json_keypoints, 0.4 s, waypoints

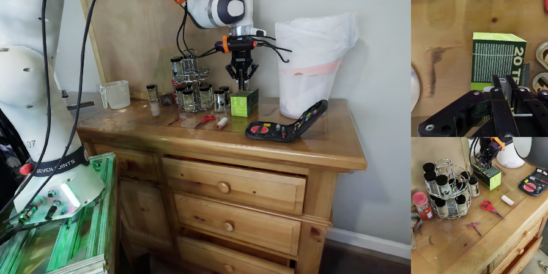R 629 204 111, 0 1 -100, -68 73 1, 11. Camera 219 -593 335, 25 86 -44, 94 -33 -10
{"arm": {"points": [628.8, 202.7, 230.9, 639.3, 192.3, 110.8, 618.2, 215.1, 111.0]}}

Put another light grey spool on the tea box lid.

{"arm": {"points": [632.9, 204.5, 228.7, 639.7, 196.3, 108.7, 626.0, 211.2, 108.6]}}
